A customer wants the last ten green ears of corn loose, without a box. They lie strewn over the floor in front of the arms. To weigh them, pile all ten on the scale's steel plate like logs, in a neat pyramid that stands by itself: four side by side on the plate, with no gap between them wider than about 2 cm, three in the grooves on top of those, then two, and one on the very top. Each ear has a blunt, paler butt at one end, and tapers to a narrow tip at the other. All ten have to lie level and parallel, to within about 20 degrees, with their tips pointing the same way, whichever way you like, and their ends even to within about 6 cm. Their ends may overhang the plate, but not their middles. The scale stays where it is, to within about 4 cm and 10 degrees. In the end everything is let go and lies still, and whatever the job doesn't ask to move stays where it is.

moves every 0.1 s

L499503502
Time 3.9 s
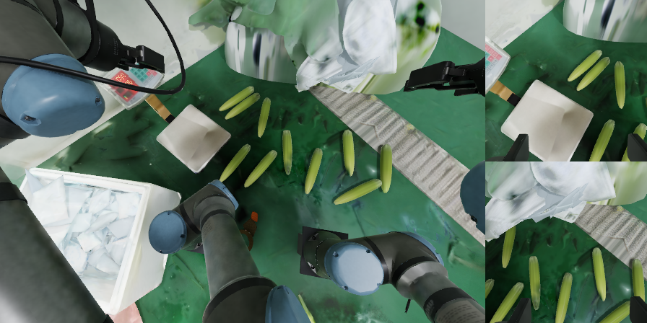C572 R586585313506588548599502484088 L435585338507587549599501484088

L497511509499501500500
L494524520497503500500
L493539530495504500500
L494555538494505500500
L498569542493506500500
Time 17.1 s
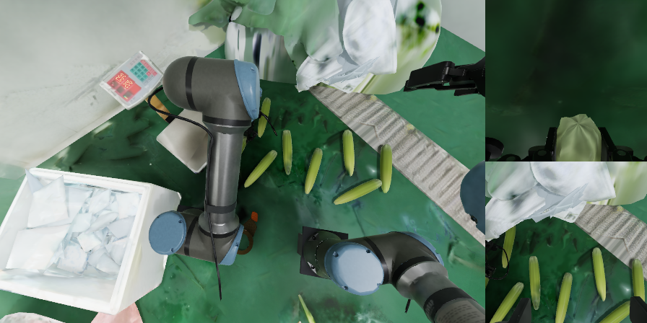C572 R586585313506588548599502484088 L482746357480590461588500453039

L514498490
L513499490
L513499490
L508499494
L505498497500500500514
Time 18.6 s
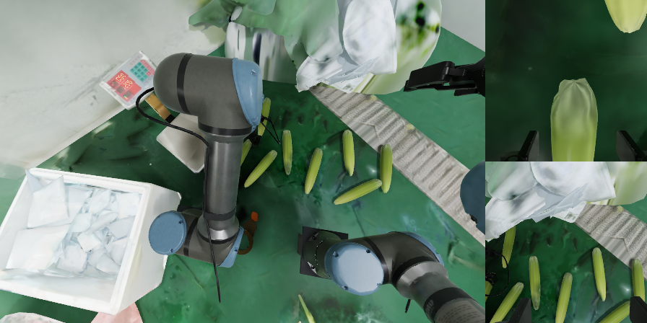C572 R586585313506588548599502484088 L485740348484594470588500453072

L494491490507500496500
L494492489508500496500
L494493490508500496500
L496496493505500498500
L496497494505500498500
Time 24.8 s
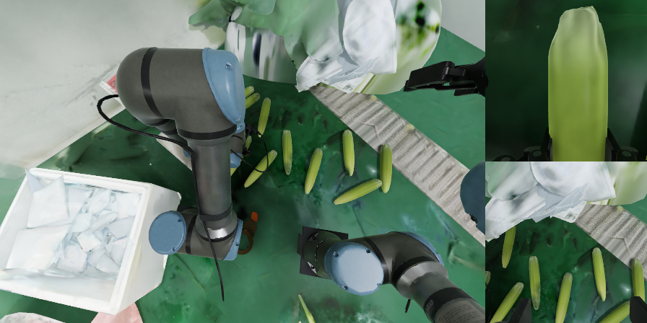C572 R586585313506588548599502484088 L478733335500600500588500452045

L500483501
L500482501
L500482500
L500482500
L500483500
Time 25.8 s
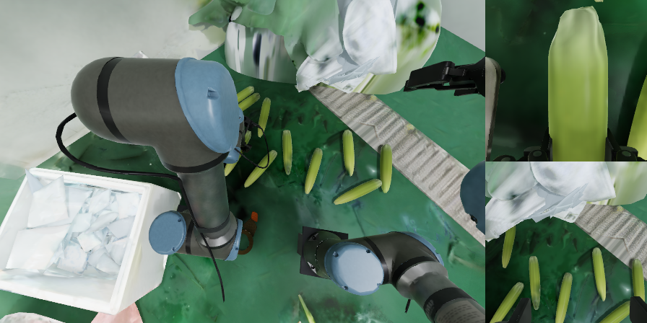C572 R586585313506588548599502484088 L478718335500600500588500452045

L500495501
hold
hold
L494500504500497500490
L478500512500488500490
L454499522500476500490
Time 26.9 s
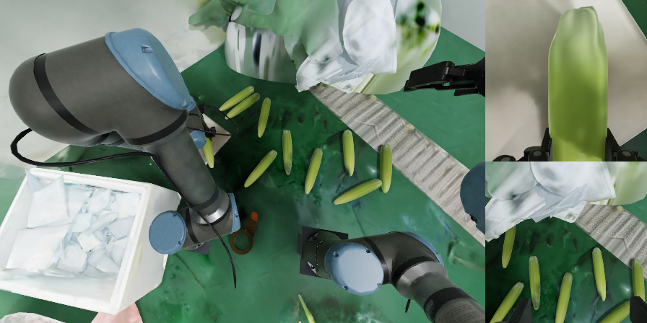C572 R586585313506588548599502484088 L430717349500600500595500530045

L392499494500451500490
L406499487500458499490
L427499485500467499490
L454499488500479500490
L480500494500490500490
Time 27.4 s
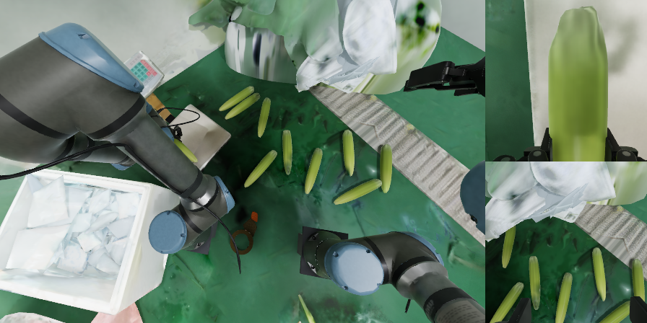C572 R586585313506588548599502484088 L396716344500600500566500575045

L495500499
hold
hold
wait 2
L500506500
L500512500
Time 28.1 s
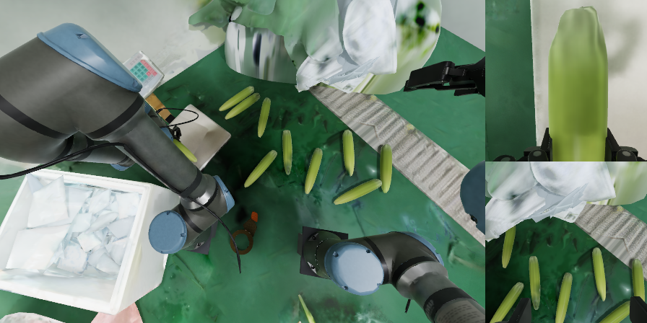C572 R586585313506588548599502484088 L395718344500600500565500576045

L500516500
L500513500
L500510500
L500506500
L499503500
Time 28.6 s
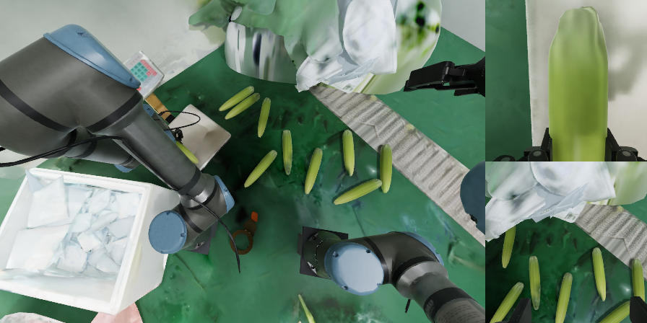C572 R586585313506588548599502484088 L395722344500600500565500576045

L499501501500500501514
L499501501500500500505
L500501501500500500505
hold
L501495499
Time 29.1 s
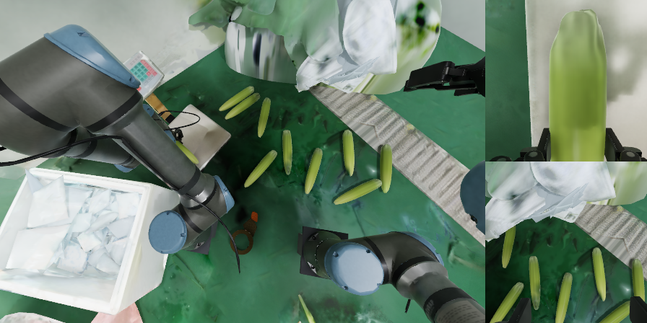C572 R586585313506588548599502484088 L395723344500600500565500576049

L500489499
L500483500
L500483500
L500483500
L500483500
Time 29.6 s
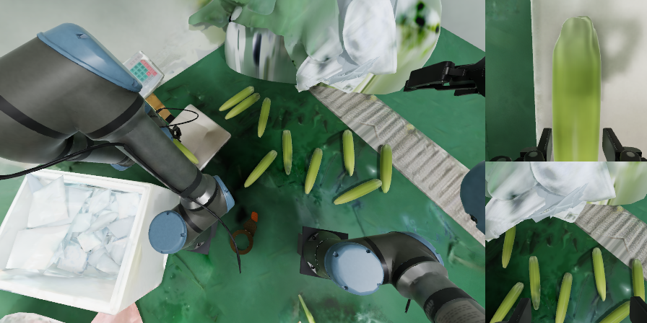C572 R586585313506588548599502484088 L395716344500600500565500576049

L500483500500500500523
L500483500500500500523
L500485500500500500523
L499487501500500501510
L499492501
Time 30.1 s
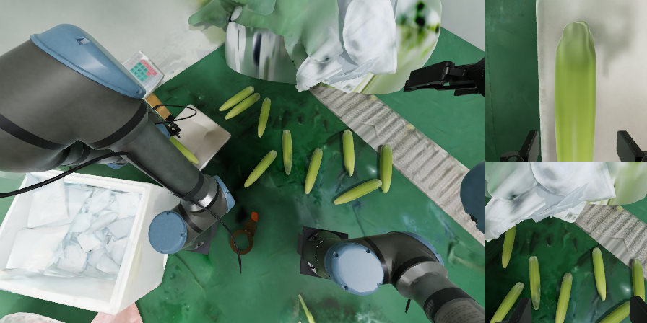C572 R586585313506588548599502484088 L395710344500600500565500576072

L499496501
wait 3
L504501502500502500500
L516504506500507500500
L534508512500514500500
L552512517500520500500
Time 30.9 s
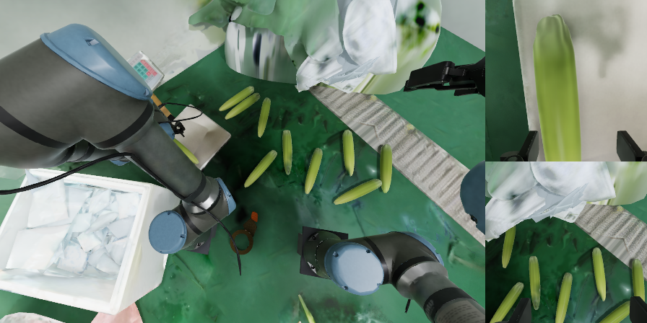C572 R586585313506588548599502484088 L402711347500600500573500569072

L569516518500526499500
L583519515500531499500
L596522510500536500500
L604524502500539500500
L609525492500541500500
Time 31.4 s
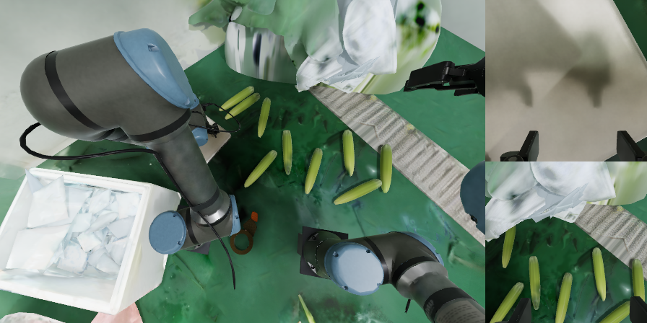C572 R586585313506588548599502484088 L442719351500600500597500523072

L610525481500541500500
L608525470500541500500
L601524461500540500500
L592523455499538500500
L581521452499535500500
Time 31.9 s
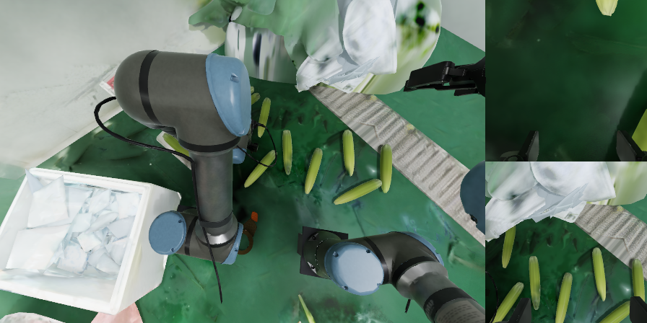C572 R586585313506588548599502484088 L488730336500600500592500462072

L568518452500531500500
L553515457500525500500
L538511465500519500500
L522508478500512500500
L509503490500505500500
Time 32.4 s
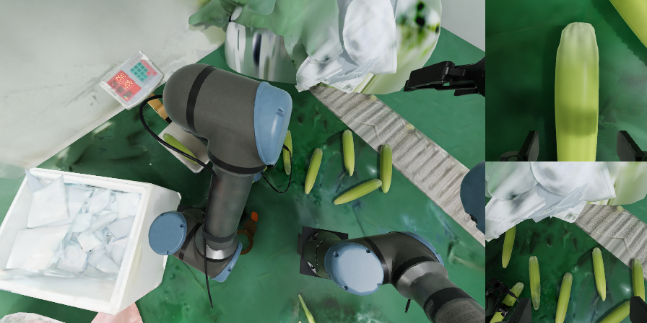C572 R586585313506588548599502484088 L508735321500600500575500434072

L502502496
hold
hold
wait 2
L499506501
L499512503
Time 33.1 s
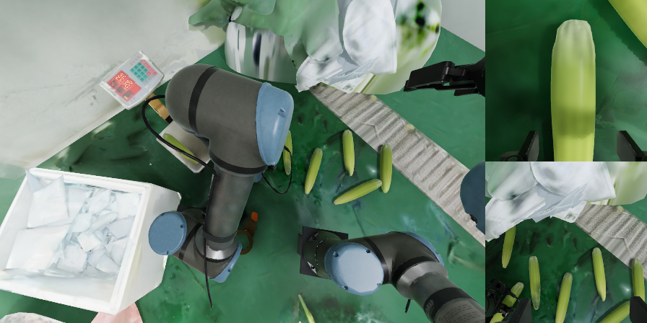C572 R586585313506588548599502484088 L508737320500600500575500434072

L499511503
L500511501
L500512500
L500517500
L500517500
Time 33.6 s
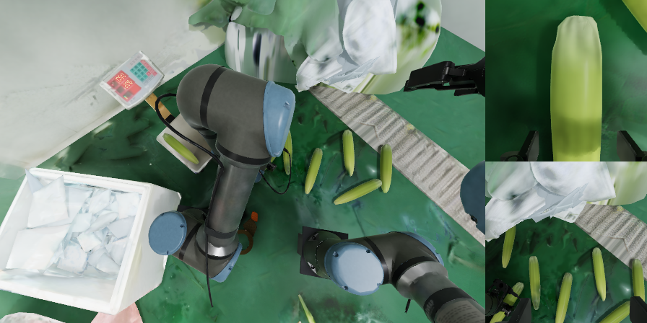C572 R586585313506588548599502484088 L508742321500600500575500434072

L500517500
L500514500
L500511500
L500508500
L500505500500500500492
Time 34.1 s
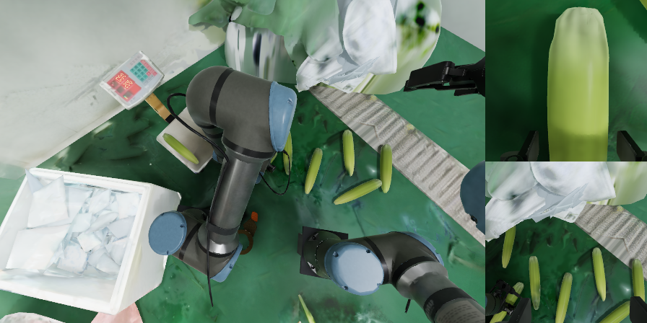C572 R586585313506588548599502484088 L508748321500600500575500434072

L500501500500500500492
L500498500500500500484
L500497500500500500492
L500497500500500500460
L500496500500500500466
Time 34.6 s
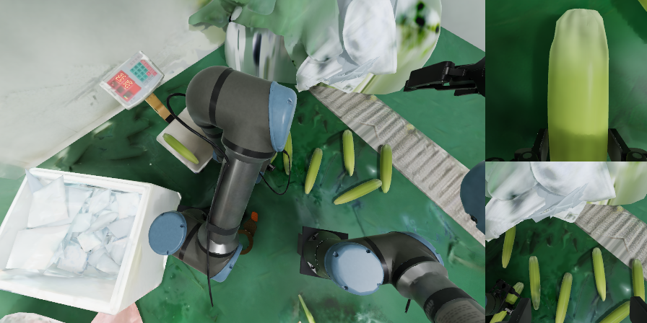C572 R586585313506588548599502484088 L508747321500600500575500434051

L500496500500500500466
L499495499500500500476
L499491499500500500477
L500486500500500500477
L500483501500500500477
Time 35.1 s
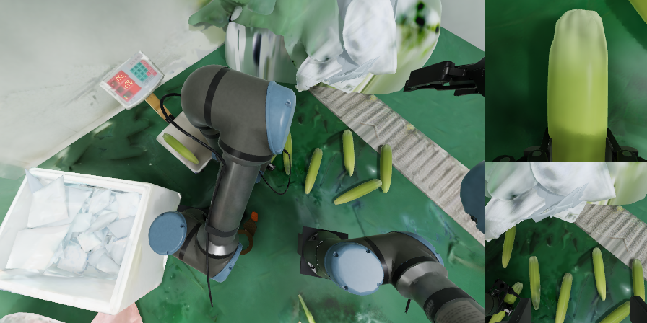C572 R586585313506588548599502484088 L508743321500600500575500434045

L500483500
L500483500
L500483500
L500483500
L499483500
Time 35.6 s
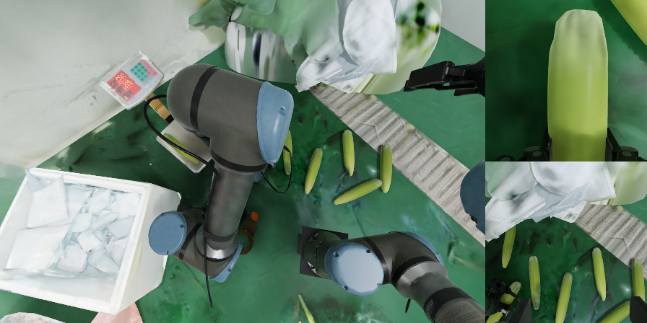C572 R586585313506588548599502484088 L508736320500600500575500434045

L500483500
L500483500
L500483500
L500483500
L500483500
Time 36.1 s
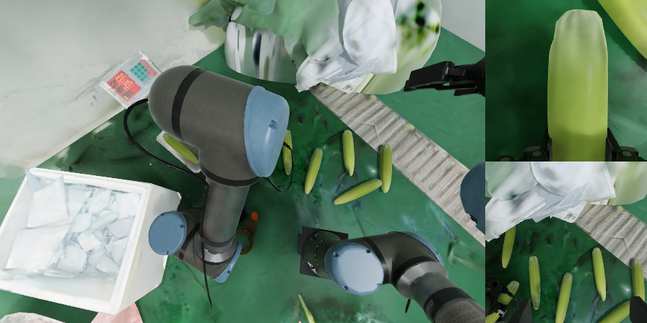C572 R586585313506588548599502484088 L508728321500600500575500434045

L500483500
L500484500
L500490500
L500496500
L499500499
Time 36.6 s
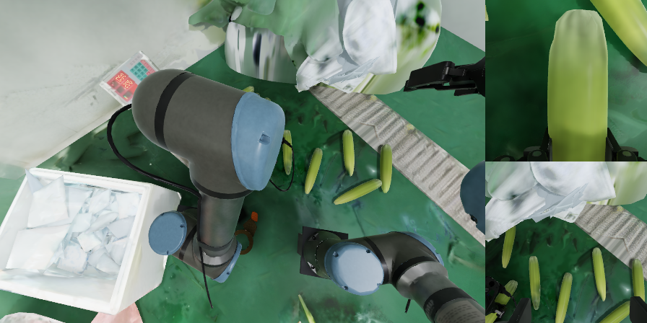C572 R586585313506588548599502484088 L508723321500600500575500434045

L499500499
L500500500
hold
hold
hold
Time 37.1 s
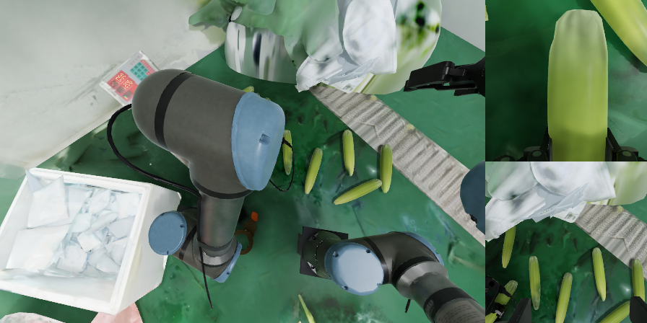C572 R586585313506588548599502484088 L508723321500600500575500434045

hold
L496499504500498500490
L485498515500491500490
L468496531500482500490
L450493546500472500490
L433491555500464500490
L416490559500458500490
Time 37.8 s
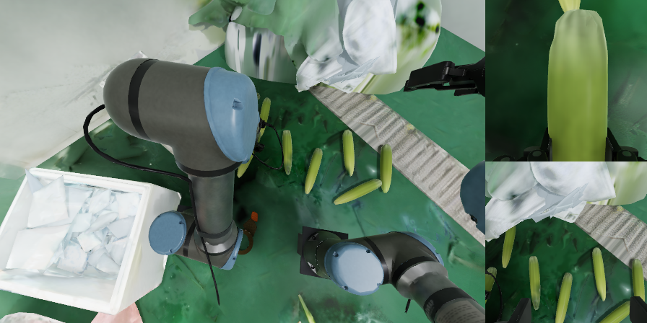C572 R586585313506588548599502484088 L488721338500600500594500466045

L401489557500454500490
L390488549501451500490
L383487539501450500490
L381487526500451500490
L385487515500455500490
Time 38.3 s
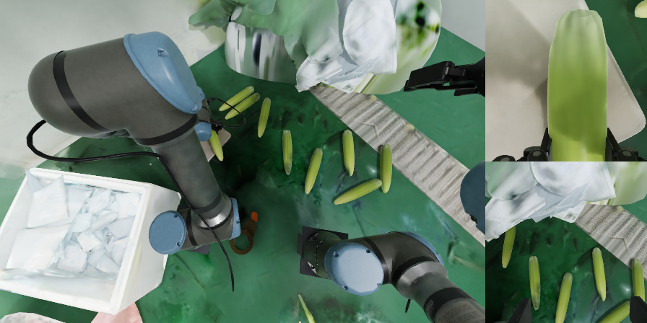C572 R586585313506588548599502484088 L438716357500600500592500540045

L396489504500459500490
L412491498500466500490
L432492494500473500490
L458495495500483500490
L482497497500492500490
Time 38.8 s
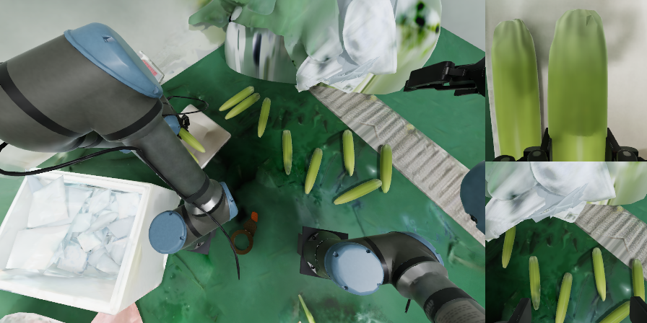C572 R586585313506588548599502484088 L406712356500600500565500576045

L496500500
hold
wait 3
L500506500
L500512500
L500517500
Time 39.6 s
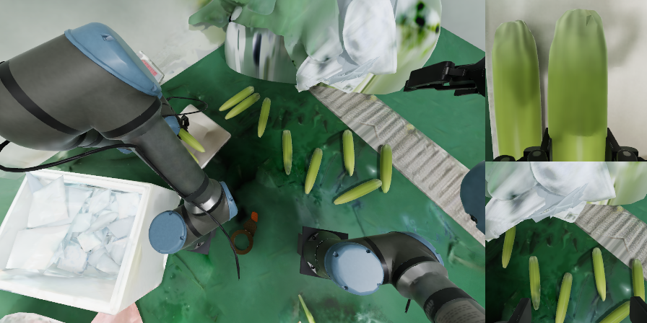C572 R586585313506588548599502484088 L405714356500600500565500576045

L500517499
L500517499
L500516499
L501513499
L500510499
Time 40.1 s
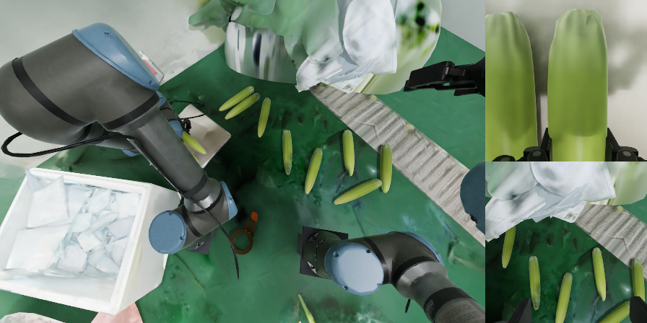C572 R586585313506588548599502484088 L405721356500600500565500576045

L500506500
L500504499
L500502500500501500514
L500502500500501500506
L501502499500500500506
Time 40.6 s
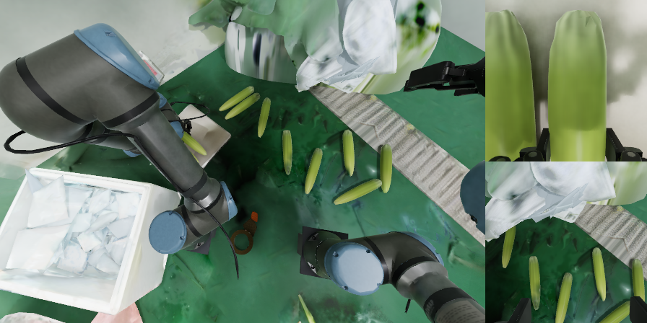C572 R586585313506588548599502484088 L405723356500600500565500576052

hold
L501494499
L501488499
L501483499
L500484499
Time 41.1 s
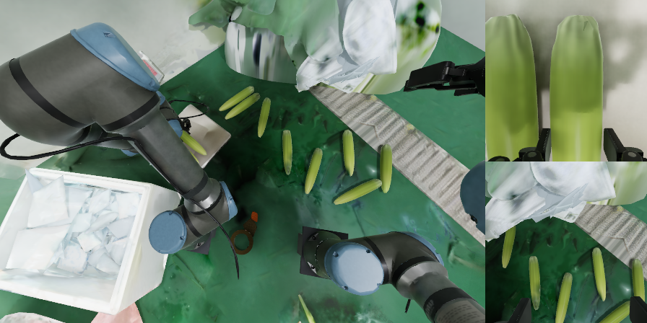C572 R586585313506588548599502484088 L405719356500600500565500576051

L500484499
L501484499
L501483499500500500521
L501483500500500500521
L500485500500500500521
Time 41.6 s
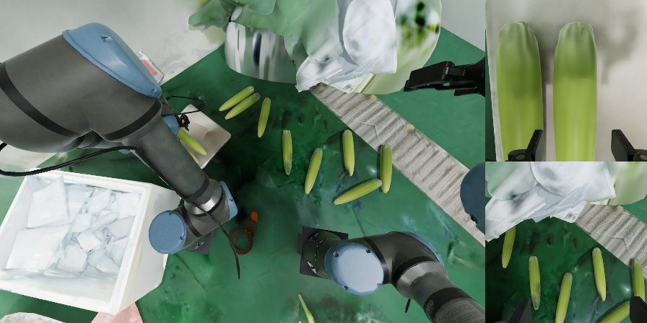C572 R586585313506588548599502484088 L405711356500600500565500576068

L500488500500501499508
L500493500
L500496500
hold
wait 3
L504501505500502500500
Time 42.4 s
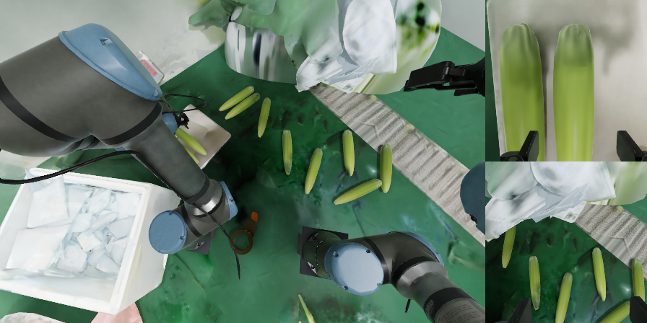C572 R586585313506588548599502484088 L405709356500600500565500576072

L515504521500508501500
L534510544500516500500
L557516564500525500500
L581522576499531500500
L605527578499536500500
